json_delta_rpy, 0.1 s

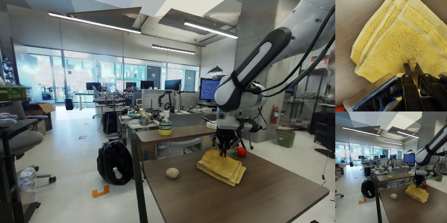R 686 48 75, 0 0 -100, 46 89 0, 10. Camera 263 511 367, 90 -39 -18, -39 -92 3

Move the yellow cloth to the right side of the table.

{"arm": {"position": {"x": -12.0, "y": -17.7, "z": -0.4}, "grip": 0.01}}
